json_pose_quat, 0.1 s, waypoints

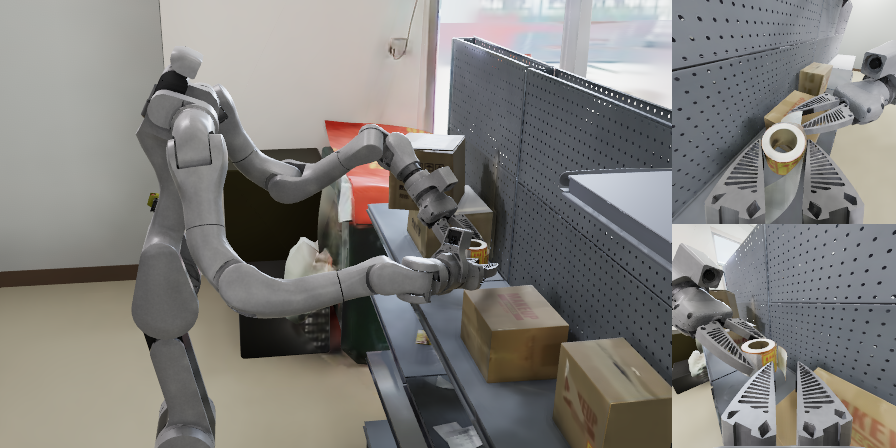R 516 -176 182, 66 71 -26, 73 -68 0, 39. L 506 -104 187, 44 -68 -59, -84 -54 0, 77. Base. Camera -40 -1731 875, 13 93 -34, 99 -13 0
{"right": {"position": [0.516, -0.176, 0.182], "rotation": [0.244, -0.727, -0.316, -0.558], "gripper": 0.039}, "left": {"position": [0.506, -0.104, 0.187], "rotation": [0.218, 0.782, -0.427, 0.398], "gripper": 0.077}, "base": [0.000, 0.000, 0.000]}

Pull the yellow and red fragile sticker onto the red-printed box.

{"right": {"gripper": 0.000}, "left": {"position": [0.506, -0.105, 0.187], "gripper": 0.071}, "base": [0.000, 0.000, 0.001]}
